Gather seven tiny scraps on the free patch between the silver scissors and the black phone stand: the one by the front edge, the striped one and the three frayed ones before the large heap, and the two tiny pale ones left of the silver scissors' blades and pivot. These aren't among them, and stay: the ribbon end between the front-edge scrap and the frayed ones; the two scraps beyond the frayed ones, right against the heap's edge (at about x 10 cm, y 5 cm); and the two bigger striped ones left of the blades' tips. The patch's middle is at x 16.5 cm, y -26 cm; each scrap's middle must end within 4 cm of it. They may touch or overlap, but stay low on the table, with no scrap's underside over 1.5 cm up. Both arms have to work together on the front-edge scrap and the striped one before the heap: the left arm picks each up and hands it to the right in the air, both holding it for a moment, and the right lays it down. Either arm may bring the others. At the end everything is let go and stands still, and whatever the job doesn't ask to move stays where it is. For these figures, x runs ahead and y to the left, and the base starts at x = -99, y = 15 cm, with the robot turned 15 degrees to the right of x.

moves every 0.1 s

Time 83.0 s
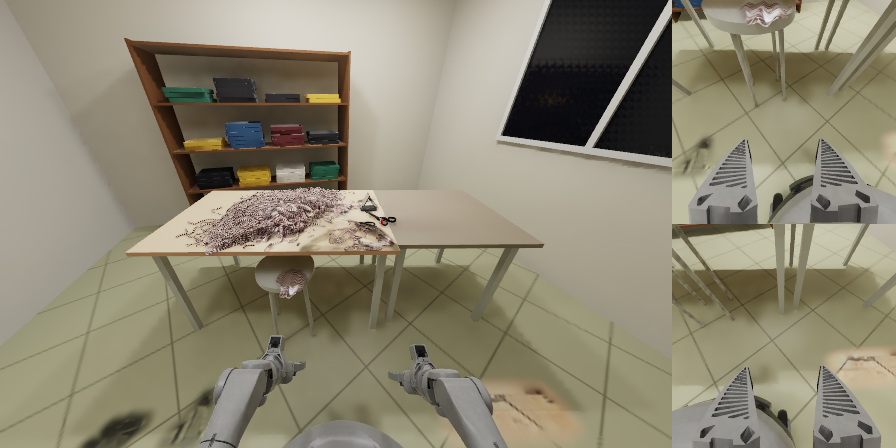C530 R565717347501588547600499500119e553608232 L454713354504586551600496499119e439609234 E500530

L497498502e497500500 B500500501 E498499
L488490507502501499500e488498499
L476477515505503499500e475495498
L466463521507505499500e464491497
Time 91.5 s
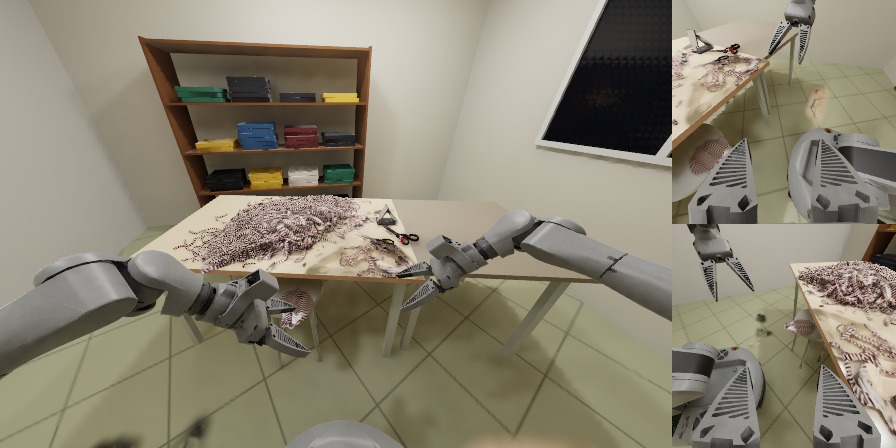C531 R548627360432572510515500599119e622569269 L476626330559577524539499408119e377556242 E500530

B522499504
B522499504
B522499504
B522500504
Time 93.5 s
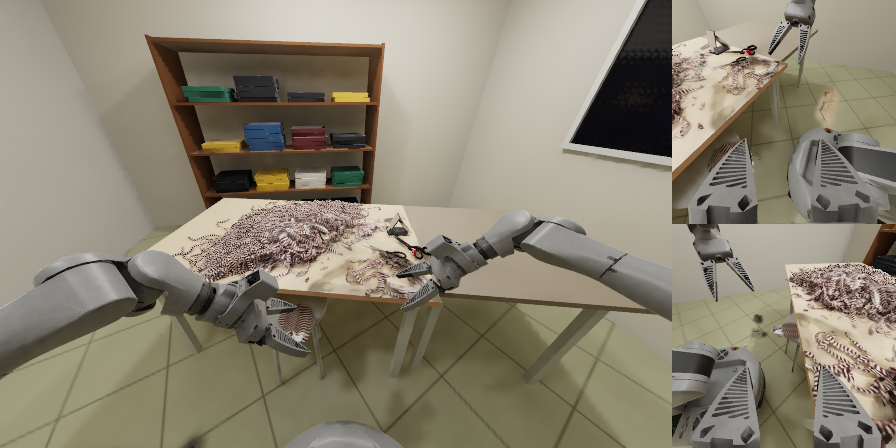C530 R548629357432572510515500599119e622572265 L476629326559577524539499408119e378559238 E500530

B522500504
B522500504
B522500504
B522500504
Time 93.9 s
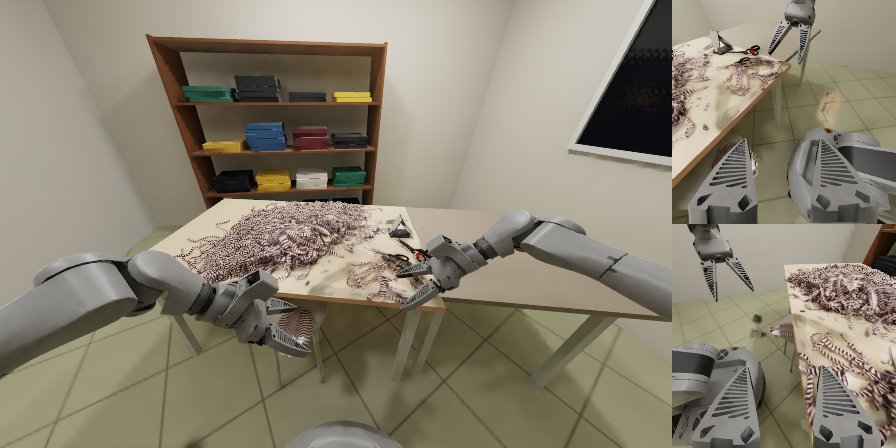C530 R547625363432572509514500599119e622568273 L476624332559577525540499409119e378554243 E500530

B522500504
B522500504
B522500504
B522500504
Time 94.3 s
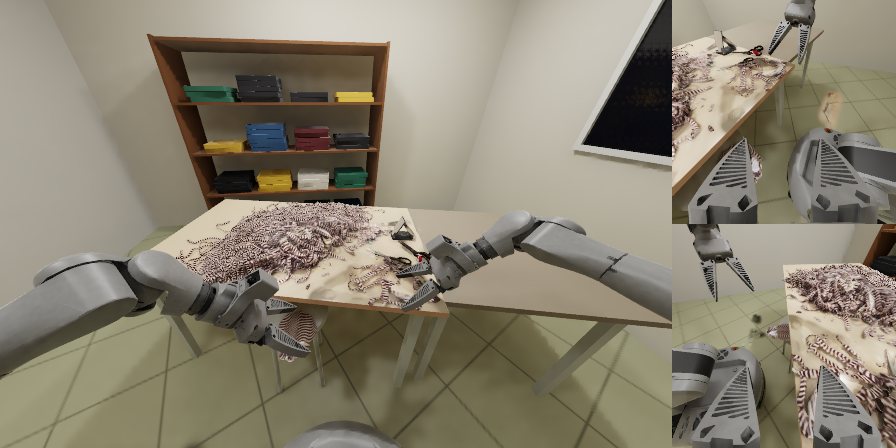C530 R548625362432572509513500599119e624568272 L477625331559577525541499409119e380555241 E500530

B522500505
B522501504
B522501504
B522500504
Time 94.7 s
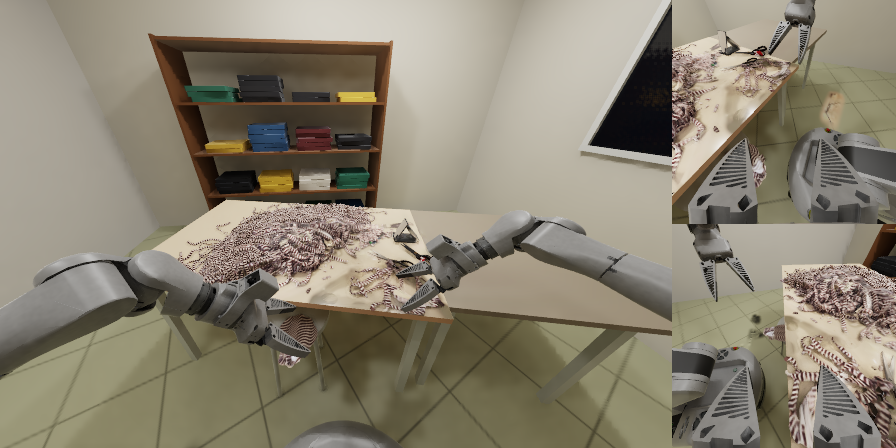C530 R549628362432572509513500599119e625571272 L478628330559577526541499409119e381557240 E500530

B522500505
B522500504
B522500504
B522500504
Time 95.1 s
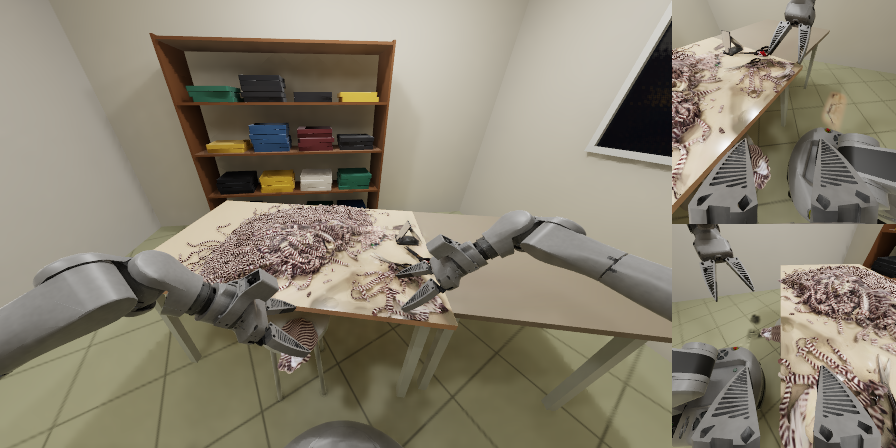C530 R548626361432572510515500599119e622568270 L476625331559577525540499408119e378555242 E500530

B522500504
B522500504
B522500504
B522500505
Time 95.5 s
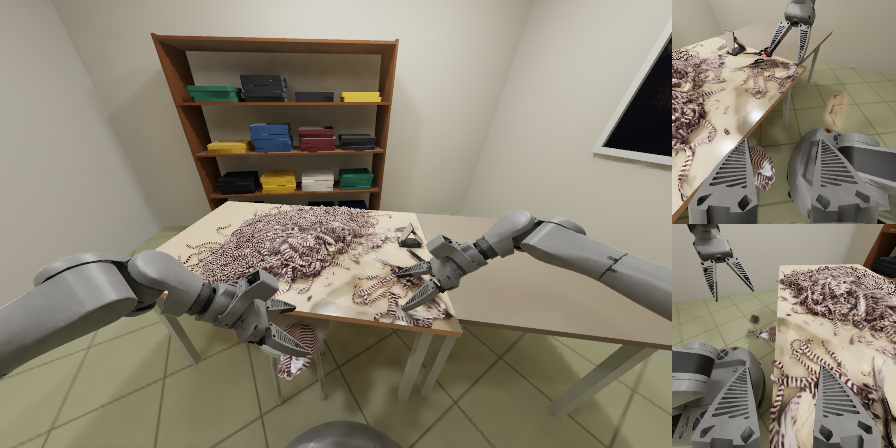C530 R549626365432572510515500599119e623569273 L477625334559577525540499408119e378555246 E500530

B522500505
B522500504
B522500504
B522500504
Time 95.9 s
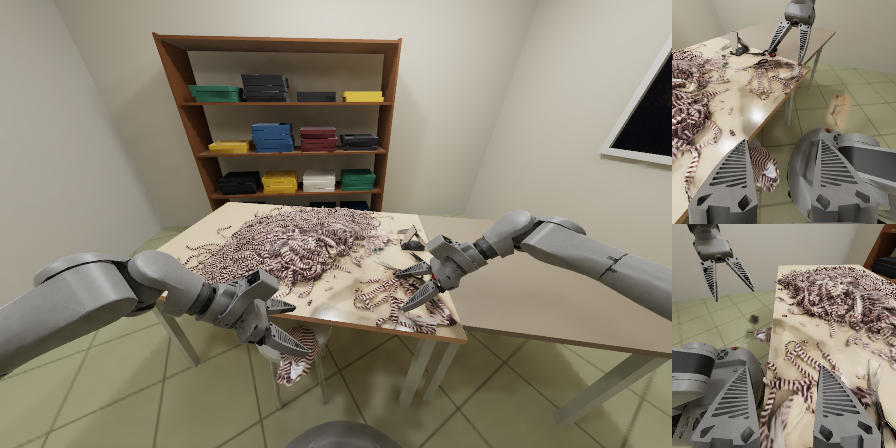C530 R546626364432572510515500599119e620568272 L474625333559577525540499408119e376555245 E500530

B522500504
B522500504
B522500504
B522500504
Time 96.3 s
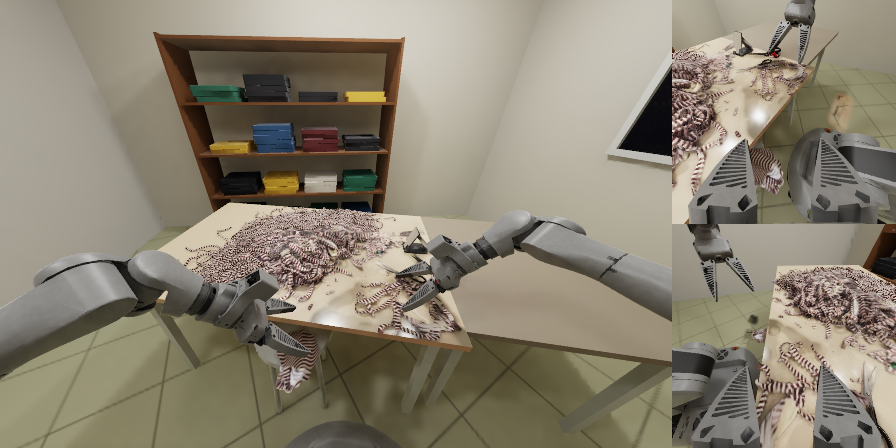C530 R547628362432572510514500599119e622570271 L475627331559577525540499408119e377557242 E500530

B522500505
B522500504
B522500504
B522500504
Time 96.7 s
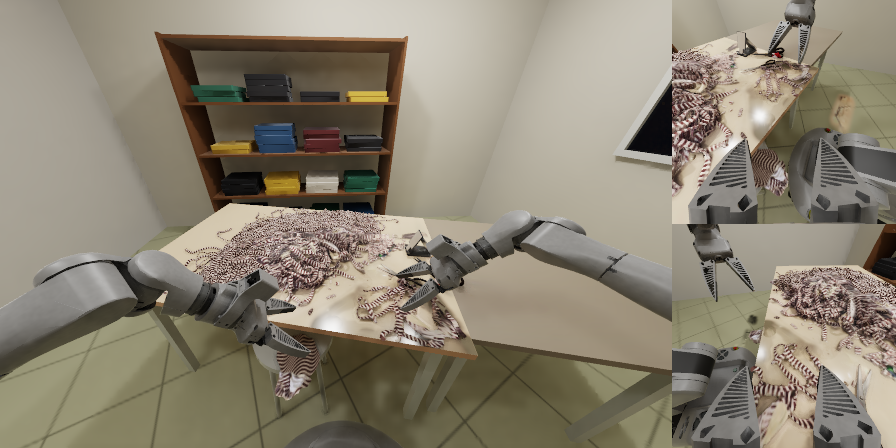C530 R546629364432572509514500599119e621572273 L474629333559577525540499408119e376559244 E500530

B522500504
B522500504
B522500504
B522500505
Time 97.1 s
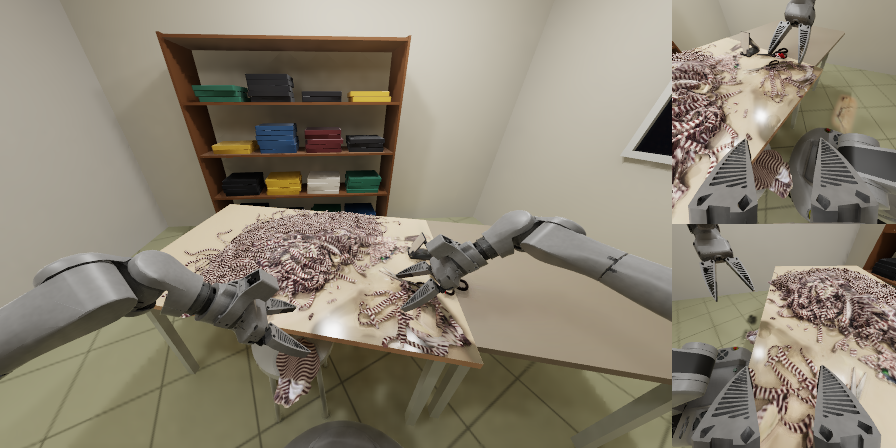C530 R548626362432572509514500599119e624568271 L477625331559577525540499409119e379555242 E500530

B522500504
B522500504
B522500504
B522500504
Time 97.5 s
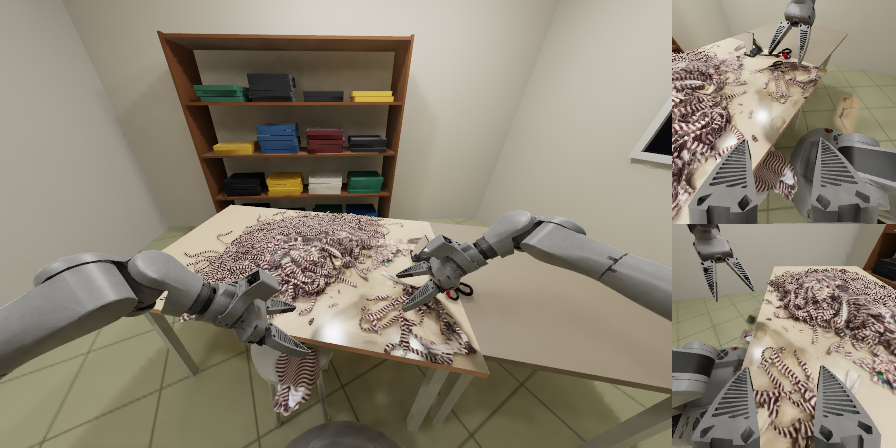C530 R547626362432572509514500599119e622569271 L475625331559577525540499408119e378555242 E500530

B521500504
B521500504
B521500505
B522500505
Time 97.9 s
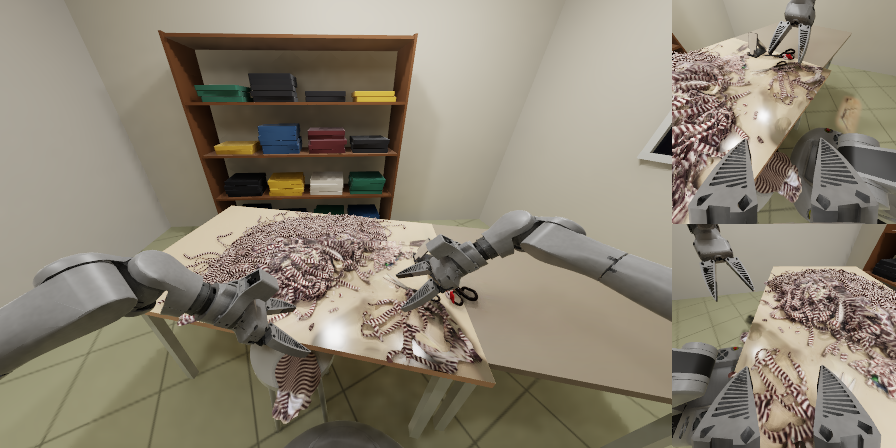C530 R548625363432572510514500599119e622568271 L476625332559577525540499408119e378554243 E500530

B522500504
B522500504
B522500504
B522500504
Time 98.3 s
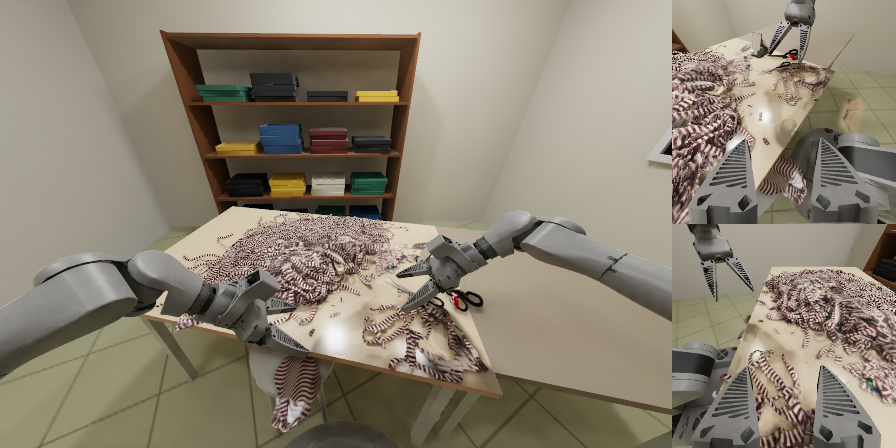C529 R548625362432572510515500599119e623567270 L477624331559577525540499408119e378554243 E500530

B522500504
B522500504
B522500504
B522500504
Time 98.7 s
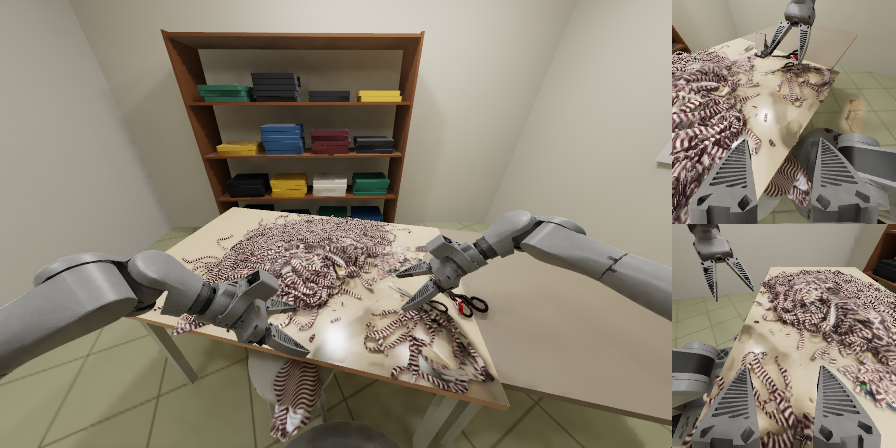C530 R547624364432572510514500599119e622567273 L475624333559577525540499408119e377553244 E500530

B522500504
B517500503
B512500502
B508501501
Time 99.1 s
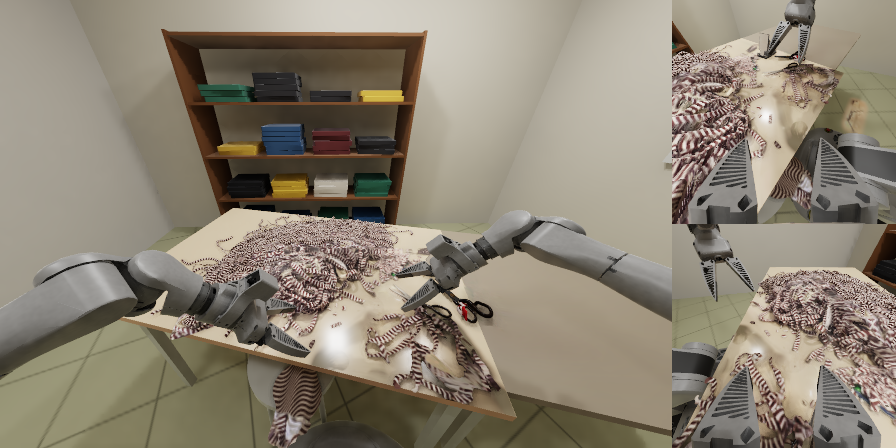C530 R553624364432572509513500599119e629567274 L482624333559577525541499409119e385554243 E500530

hold
hold
hold
hold
hold
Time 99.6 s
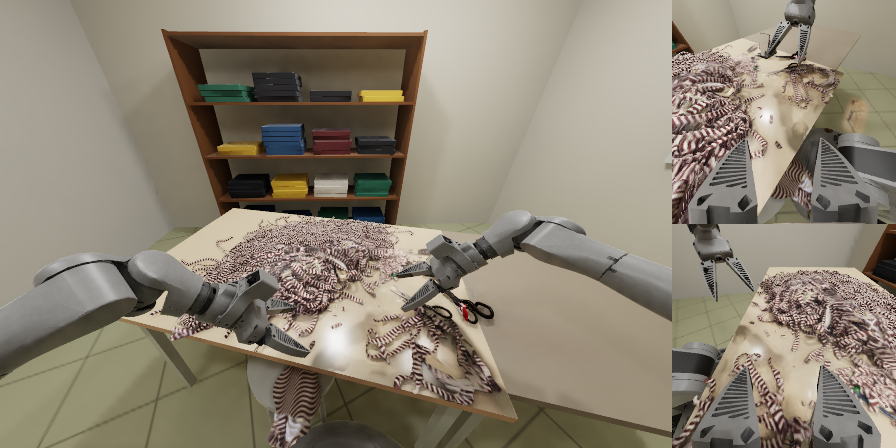C530 R553624364432572509513500599119e629567274 L482624333559577525541499409119e385554243 E499533

E450610
E450610
E480567
E499515
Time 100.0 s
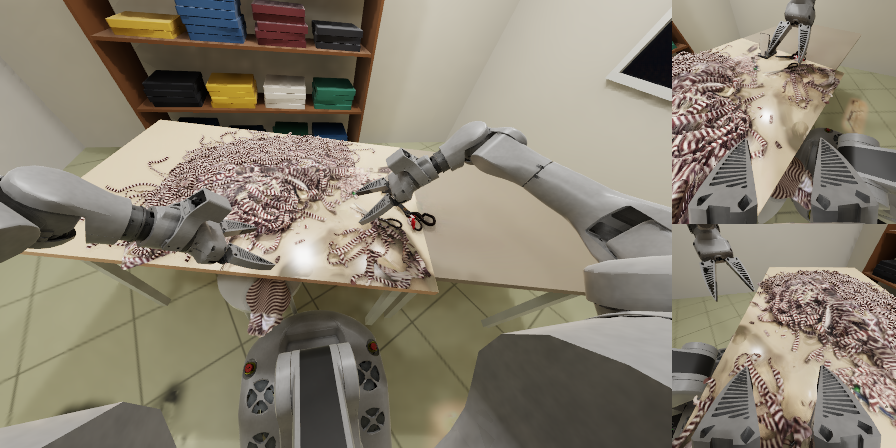C551 R531622367431572499499500600119e619565289 L465621326555577534553499415119e381551223 E490551

hold
hold
R500500500500500500460 L500500500500500500460
R500500500500500500460 L500500500500500500460
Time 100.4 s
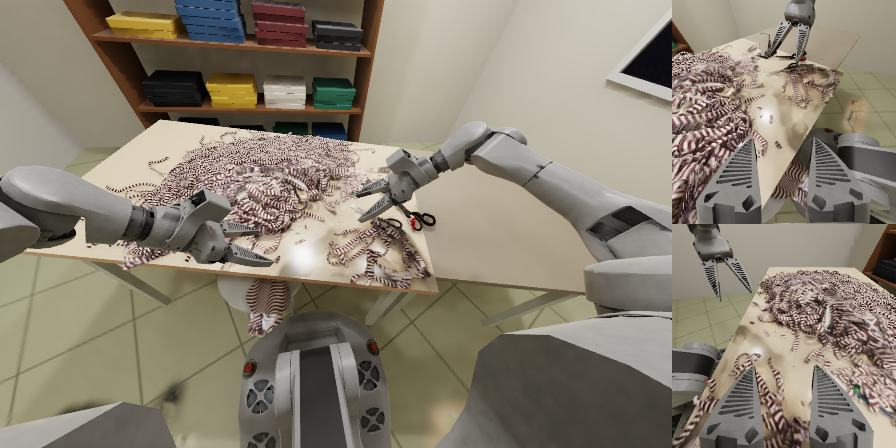C551 R531622367431572499499500600088e619565289 L465621326555577534553499415087e381551223 E490551

R500500500500500500460 L500500500500500500460
R500500500500500500460 L500500500500500500460
R500500500500500500463 L500500500500500500465
R500500500500500500487 L500500500500500500489
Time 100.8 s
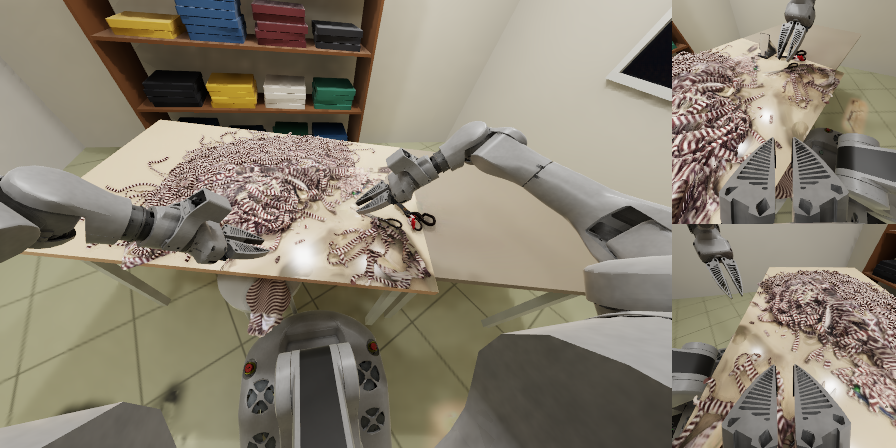C551 R531622367431572499499500600029e618565289 L465621326555577534553499415029e381551223 E490551

hold
hold
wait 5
R502504501503494495500
R503507503505488491500
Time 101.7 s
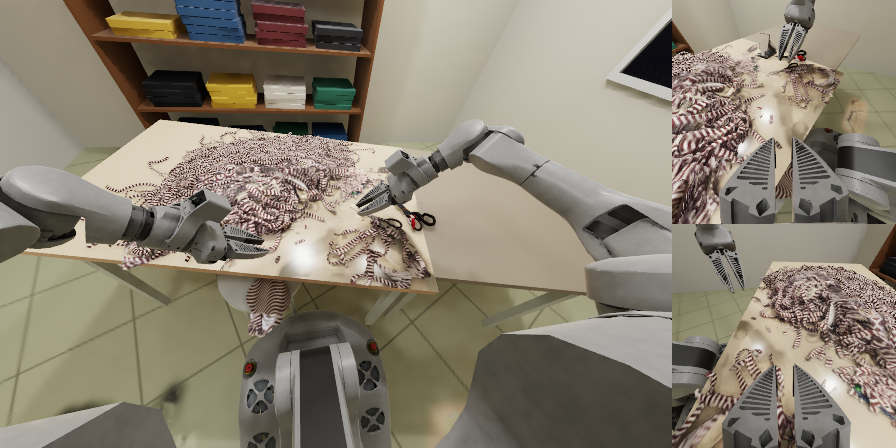C551 R532624367435576496493499600029e617565291 L465621326555577534553499415029e381551223 E490551

R501505506506486490500
R500503508507487490500e490491522
R501503508507487490500e493486521
R504499512508486490500
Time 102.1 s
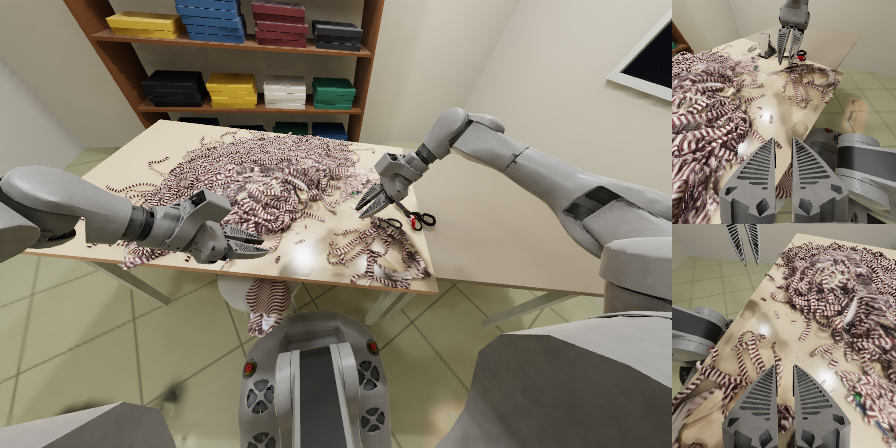C551 R533629367449585491473494596029e613562299 L465621326555577534553499415029e381551223 E490551

R503499511507486490500
R502500511507486490500
R503498514508486490500
R503498513508486490500
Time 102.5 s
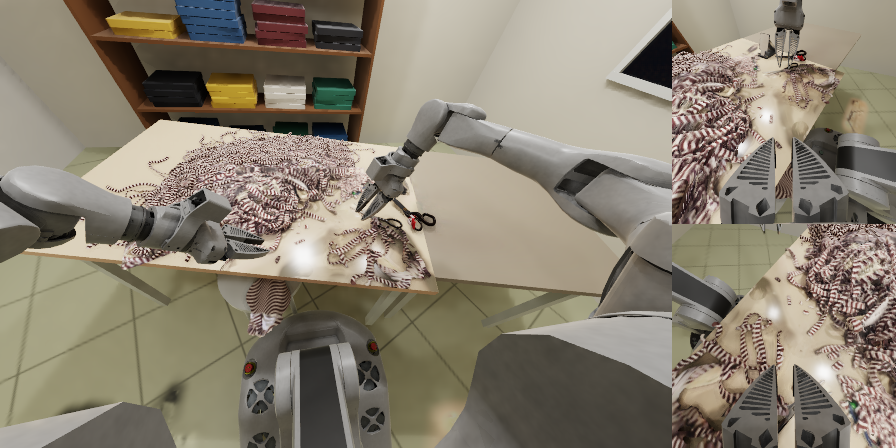C551 R535632369464593488453493588029e610555306 L465621326555577534553499415029e381551223 E490551

R502498512508487490500
R502500511508486490500
R501502509507485489500
R501502508507486489500
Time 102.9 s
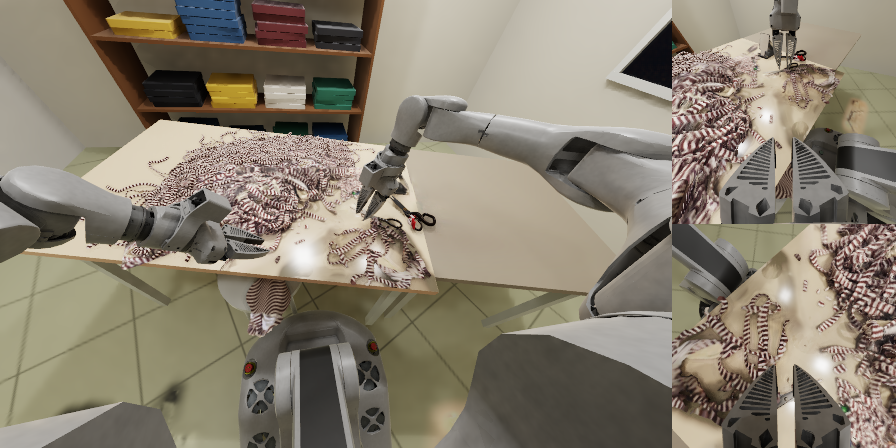C551 R537635371481598492436494577029e606549312 L465621326555577534553499415029e381551223 E490551

R501500511508486490500
R501503507507485490500
R501504506506486490500
R500503506506487490500
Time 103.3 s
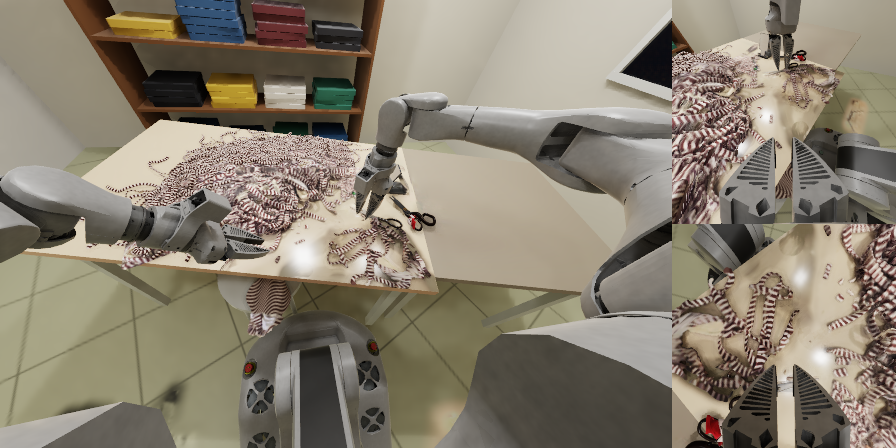C551 R538637374497600498422499563029e603544317 L465621326555577534553499415029e381551223 E490551

R499501505504491494500
R499501504502496498500
R502505503e499485504
R503506503e499482505
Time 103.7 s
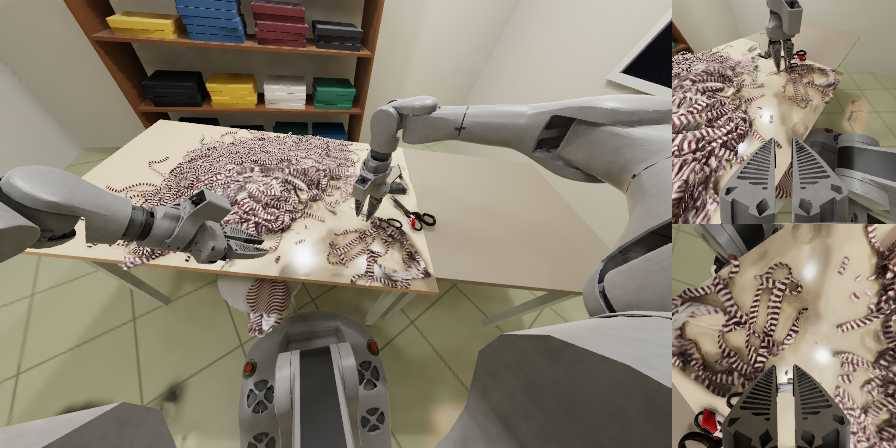C551 R539640374501600500419501558029e601541318 L465621326555577534553499415029e381551223 E490551

R499496510
R499499506
R501504501
R501505501e497487504
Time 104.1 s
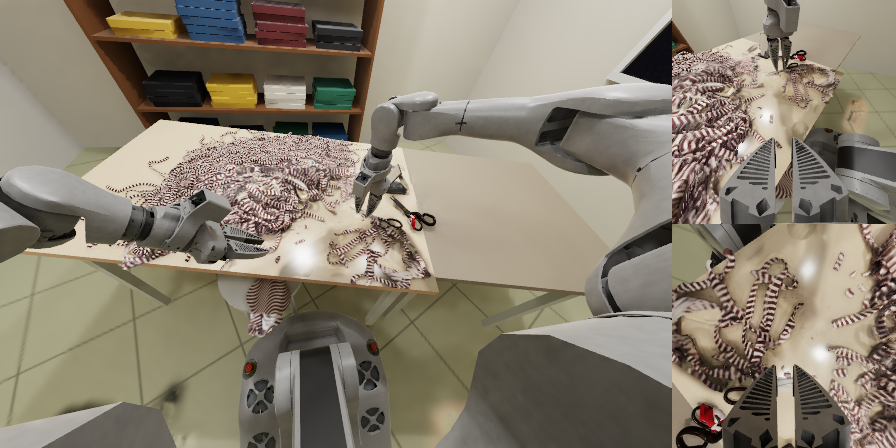C551 R539640375501600500419501558029e601538319 L465621326555577534553499415029e381551223 E490551

R501505501e497483505
R498496508
R499498505
R500503501
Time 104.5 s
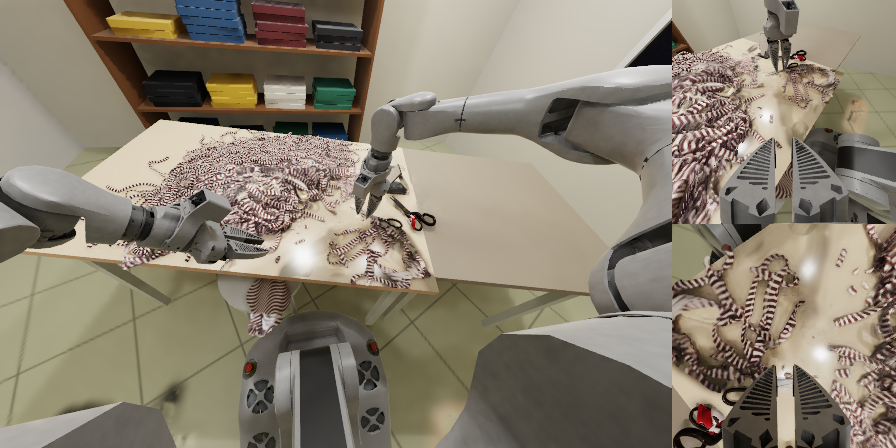C551 R539640377501600501419500558029e600534320 L465621326555577534553499415029e381551223 E490551

R500503501e497489503
R501504500e496486504
R498497505
R498498503
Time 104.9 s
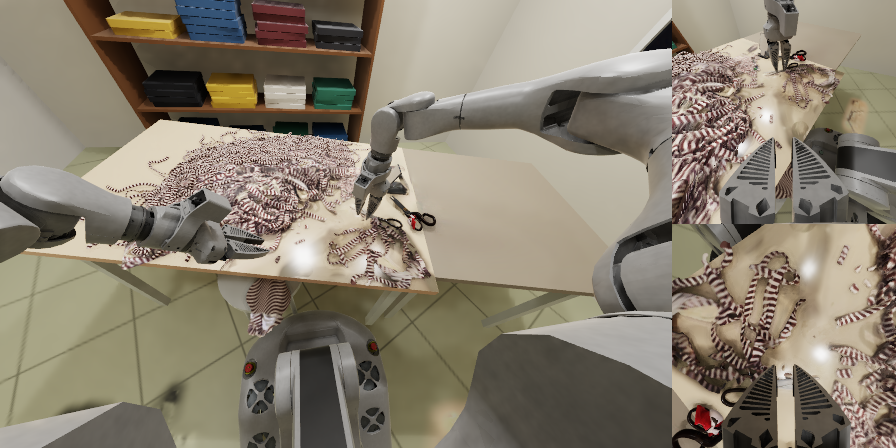C551 R540641377501600501418500558029e599531321 L465621326555577534553499415029e381551223 E490551

R500501501
R501503501
R501503500e496490503
R501504500e495489503
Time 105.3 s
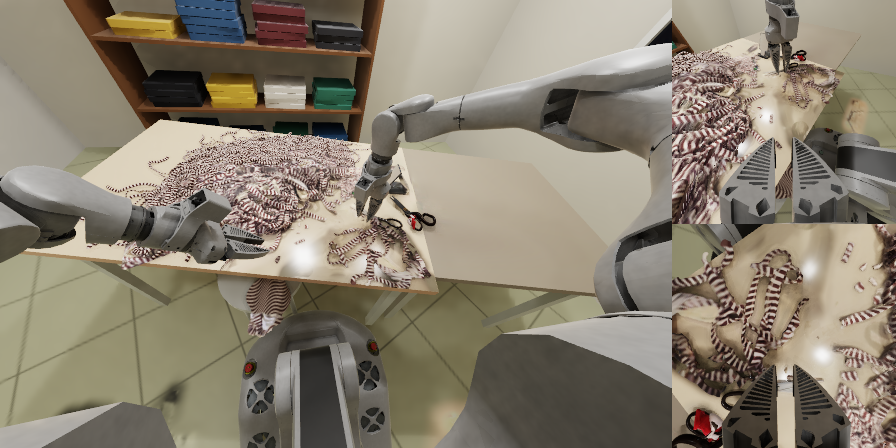C551 R541643377501600500419501558029e599530321 L465621326555577534553499415029e381551223 E490551

R498497506
R499499504
hold
hold
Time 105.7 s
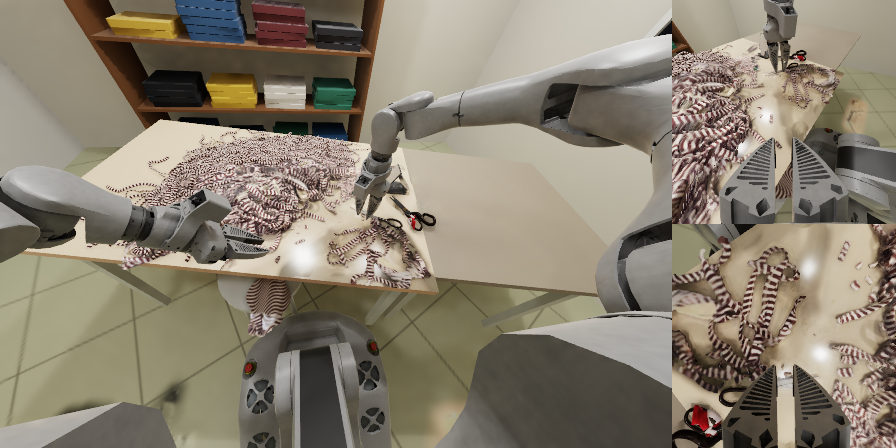C551 R540643378501600501418500558029e598529322 L465621326555577534553499415029e381551223 E490551

hold
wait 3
R500503498499504500489
R500506498499509500489
R501507499500511500494
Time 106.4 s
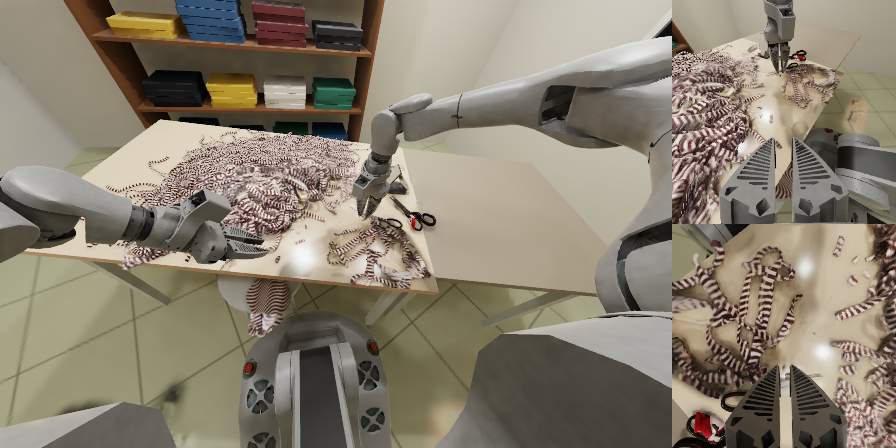C551 R540644378501600500423500564017e598529322 L465621326555577534553499415029e381551223 E490551

R499506498500510500500
R499503499500507500500e497495502
R499502500e496494502
R499500503
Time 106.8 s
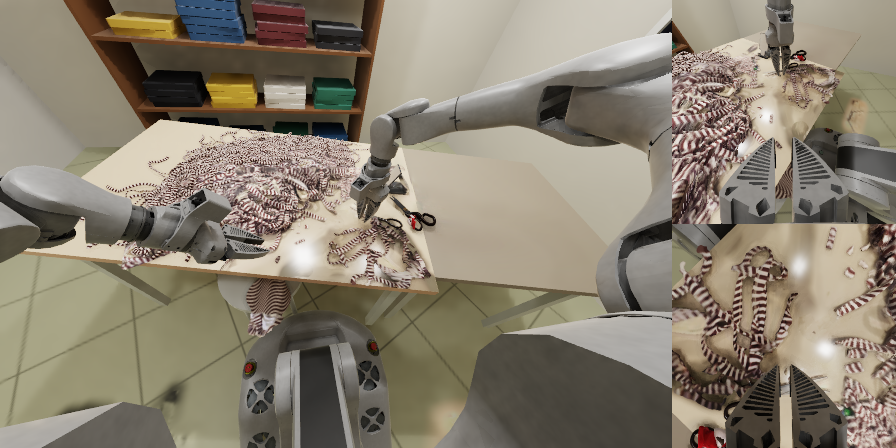C551 R540646377501600500429501570017e597528322 L465621326555577534553499415029e381551223 E490551

R499501503
R500503502
R501504500
R501504499
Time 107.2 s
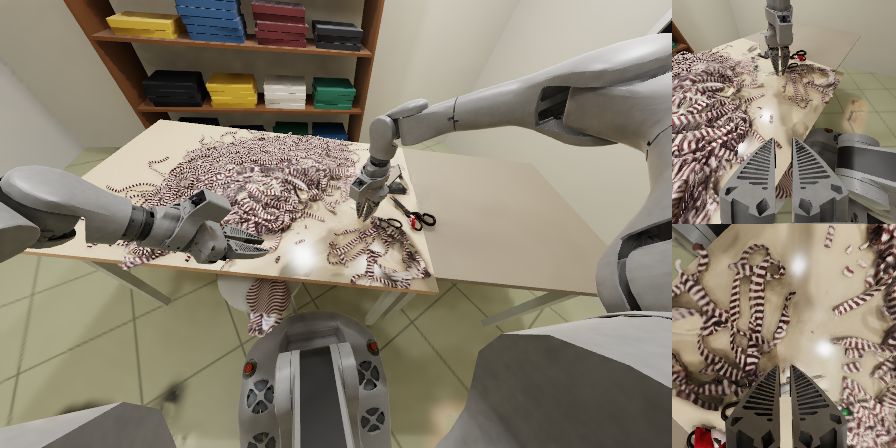C551 R540647377501600500429500570017e597528323 L465621326555577534553499415029e381551223 E490551

R501503500
R501503500e496496502
R501504500e496495502
R498499503
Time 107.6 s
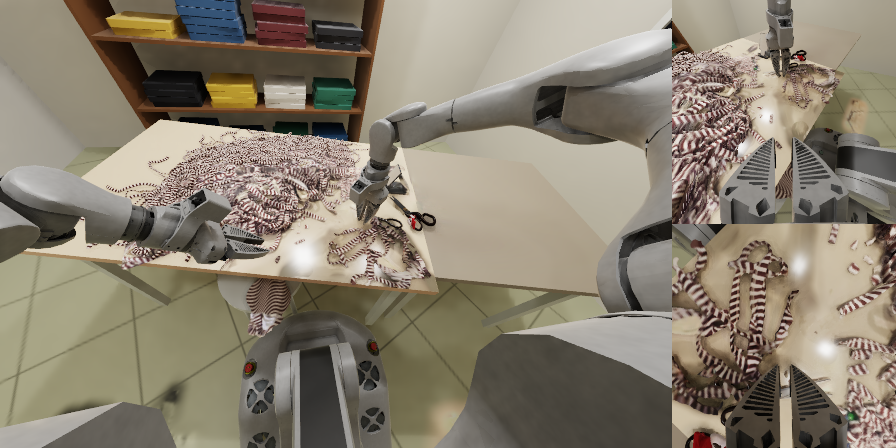C551 R540648377501600500429501570017e596528323 L465621326555577534553499415029e381551223 E490551

R499499502
R500501501
R500501501
R500502501
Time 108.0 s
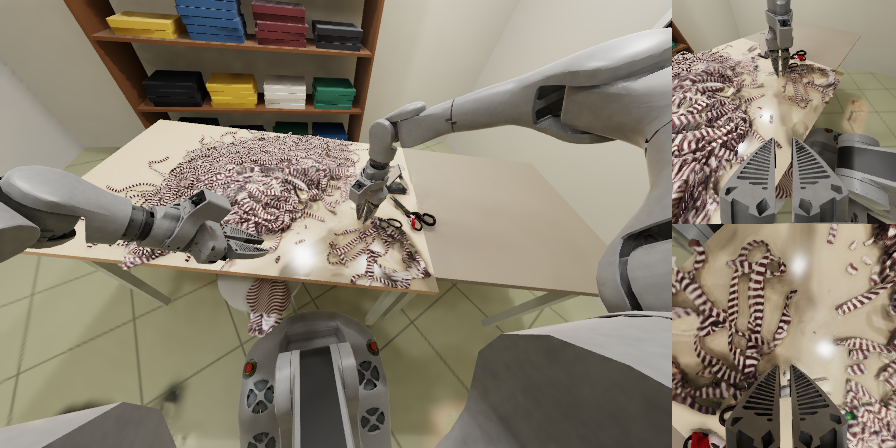C551 R540649377501600500429500570017e596528323 L465621326555577534553499415029e381551223 E490551

R500502501
R501503500
R500502499
R500502499
R501503500
R501502500
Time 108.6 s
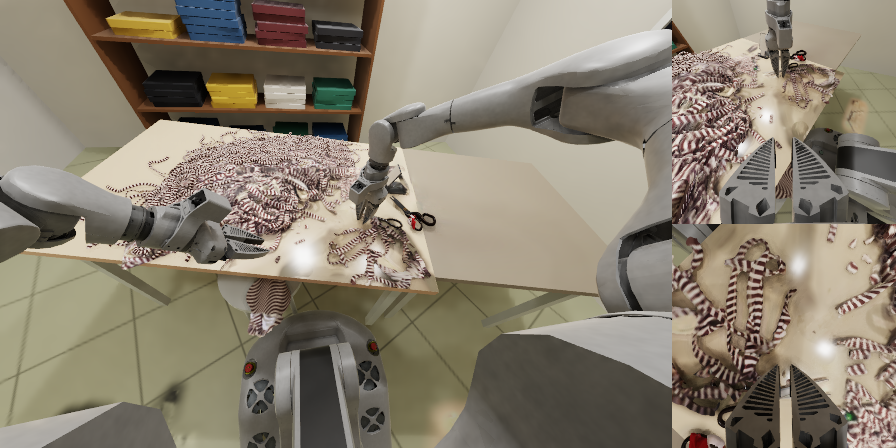C551 R540649377501600500429500570017e596528323 L465621326555577534553499415029e381551223 E490551

R501502499
R501502499
R501502500
R501502500
R501502499
R501502499
R501502500
R501502500
R501502499
R501502499
R501502500
R501502500
R501502499500500500495
R501503499500500500495
R500503500500500500494
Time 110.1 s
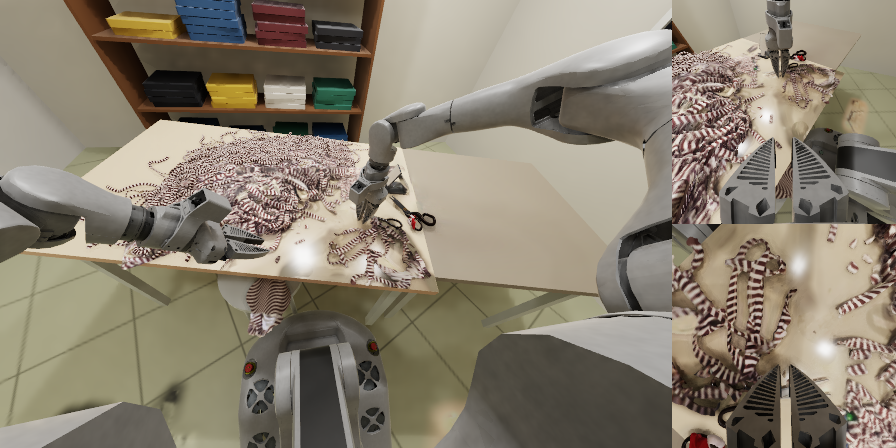C551 R540649377501600500429500570014e596528323 L465621326555577534553499415029e381551223 E490551

R500502500500500500495
R500502500500500500495
R501501499500500500495
R501500499500500499495
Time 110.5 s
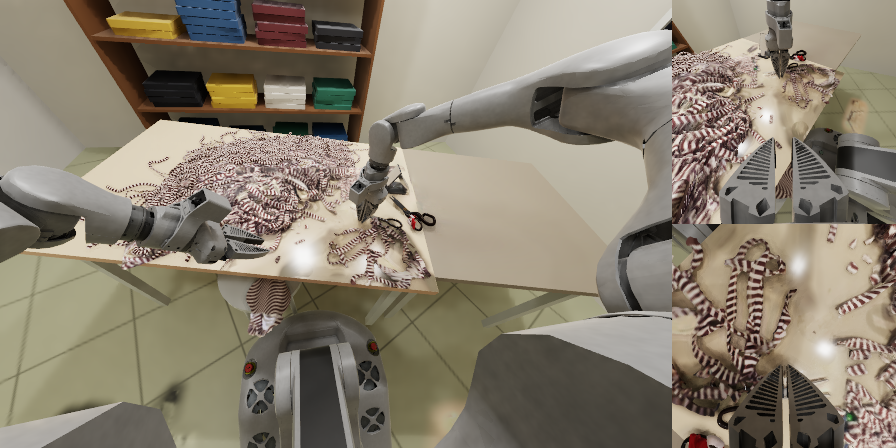C551 R540649377500600500429500570005e596528323 L465621326555577534553499415029e381551223 E490551

R501500499500500499495
R501500500500500500495
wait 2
R501498500500500500507
R501496500
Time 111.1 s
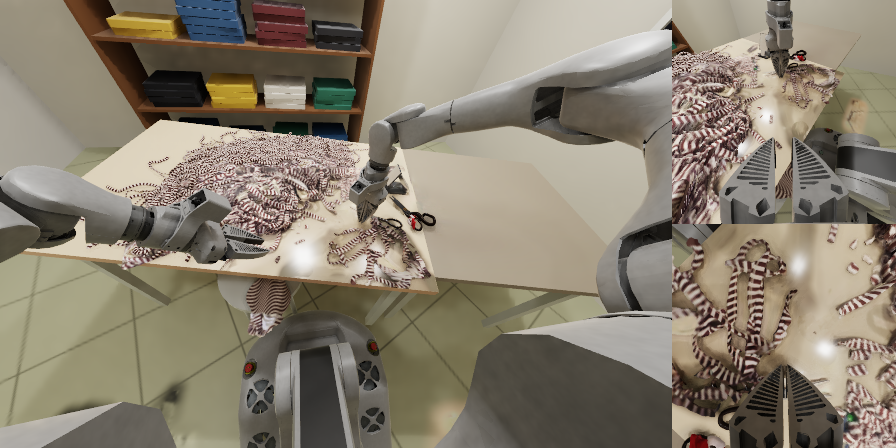C551 R540649377500600500429500570003e596528323 L465621326555577534553499415029e381551223 E490551

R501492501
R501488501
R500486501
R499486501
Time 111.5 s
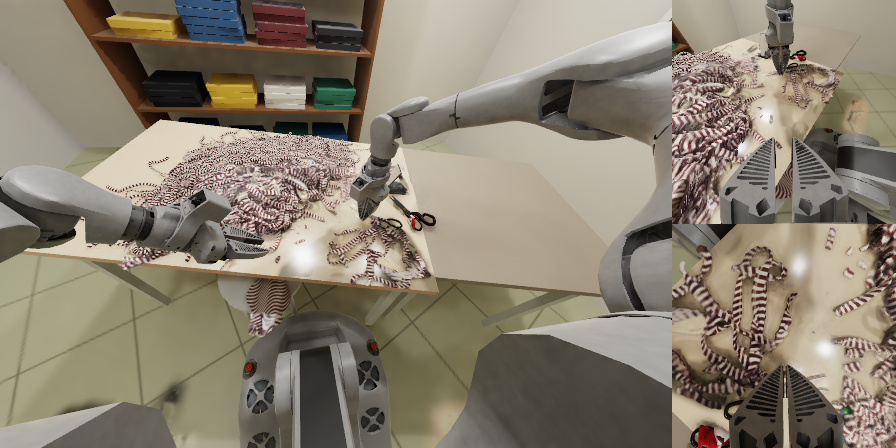C551 R540645377501600500429500570004e597526323 L465621326555577534553499415029e381551223 E490551

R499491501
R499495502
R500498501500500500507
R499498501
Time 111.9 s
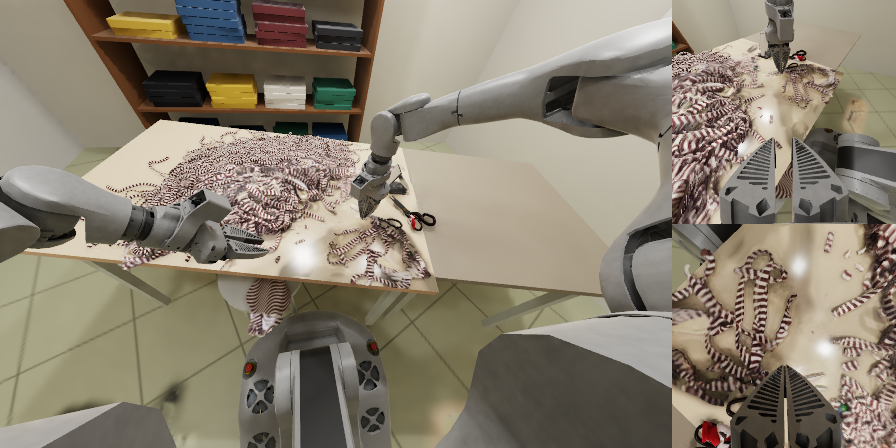C551 R541644377501600500429501570000e597525323 L465621326555577534553499415029e381551223 E490551

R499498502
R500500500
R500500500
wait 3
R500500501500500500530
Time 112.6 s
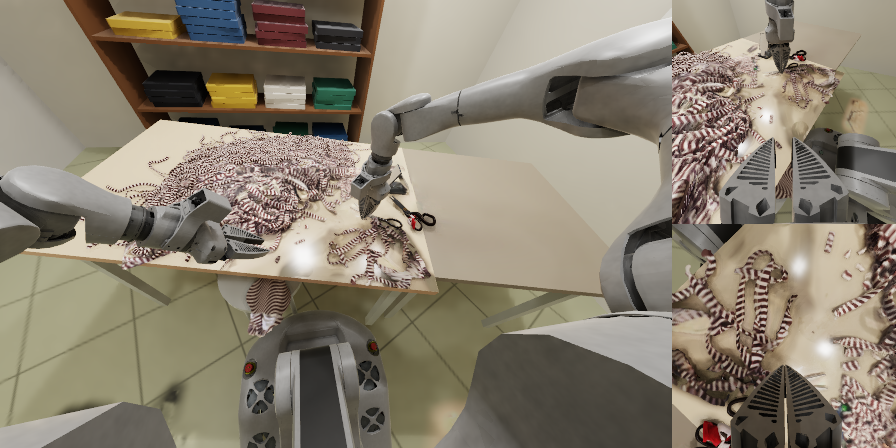C551 R541644377501600500429501570006e597525323 L465621326555577534553499415029e381551223 E490551

R500500501500500500530
R500500501500500500518
hold
hold
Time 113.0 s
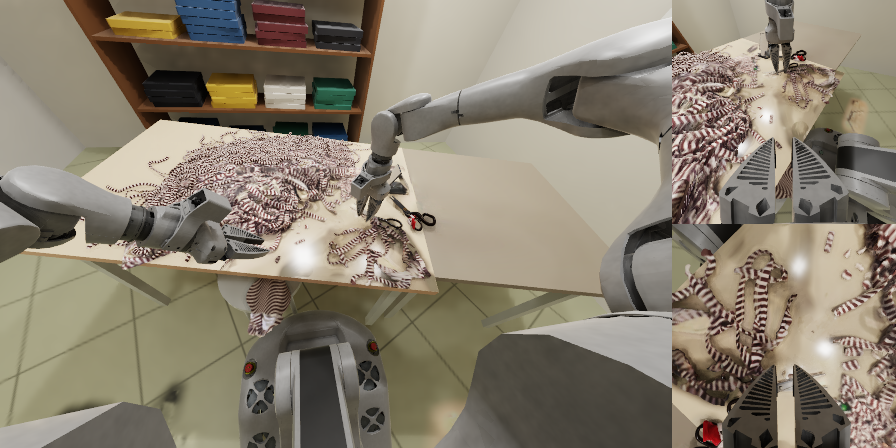C551 R541644377501600500429501570029e597525323 L465621326555577534553499415029e381551223 E490551

hold
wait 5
R502502502500498500471
R505503504500495500471
R508504506500494500489
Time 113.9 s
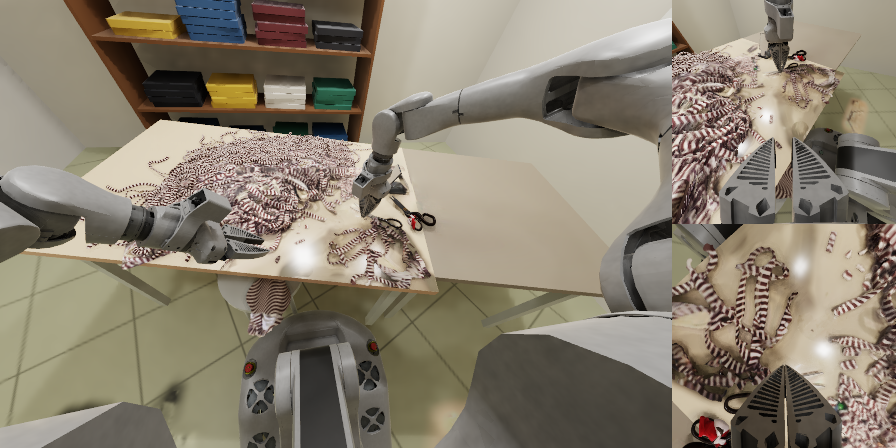C551 R541643378500600500426500567000e597525323 L465621326555577534553499415029e381551223 E490551

R509506505500494500500
R508508502500497499500
R505510499
R503509498
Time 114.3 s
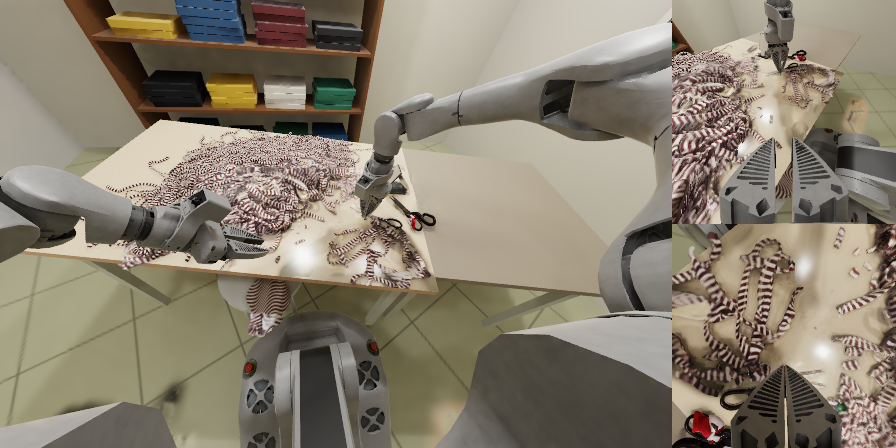C551 R542645379500600501423500564000e597526323 L465621326555577534553499415029e381551223 E490551

R504507499
R504506499
R504507500e498497501
R504507499e498497502
